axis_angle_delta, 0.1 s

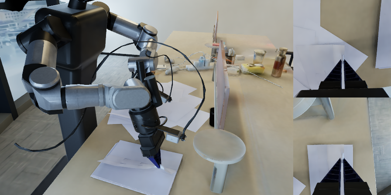R 461 -345 100, 35 -2 -94, -9 -100 -1, 8. L 336 -3 62, 16 -3 -99, -20 -98 0, 8. Camera 581 -944 694, -23 85 -47, 96 26 0

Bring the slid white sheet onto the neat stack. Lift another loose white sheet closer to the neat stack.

right position: -0.9 -3.5 -4.7; rotation: -0.13 0.52 -0.85 0.7; gripper: 0.0
left position: 5.8 -1.4 -2.3; rotation: 0.02 -0.27 0.96 1.0; gripper: 0.0
